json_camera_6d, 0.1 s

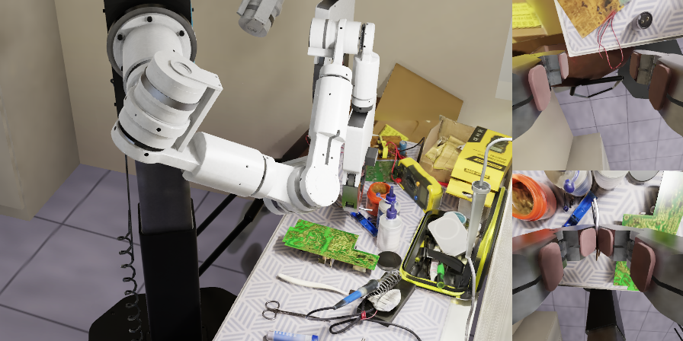R 227 87 1941, 0 80 60, -32 57 -76, 15. L 199 -208 2218, 0 80 59, -53 50 -68, 101. Base. Camera 1310, 0 -80 -60
{"right": {"position": [0.227, 0.087, 1.941], "rotation": [0.948, 0.195, -0.253, -0.319, 0.569, -0.758], "gripper": 0.015}, "left": {"position": [0.199, -0.208, 2.218], "rotation": [0.847, 0.314, -0.428, -0.531, 0.504, -0.681], "gripper": 0.101}, "base": [0.000, 0.000, 0.000]}

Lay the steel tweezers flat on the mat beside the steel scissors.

{"right": {"position": [0.224, 0.094, 1.933], "rotation": [0.946, 0.197, -0.257, -0.324, 0.568, -0.756], "gripper": 0.015}, "left": {"position": [0.198, -0.208, 2.218], "rotation": [0.847, 0.315, -0.428, -0.531, 0.504, -0.681], "gripper": 0.101}, "base": [0.000, 0.000, 0.000]}
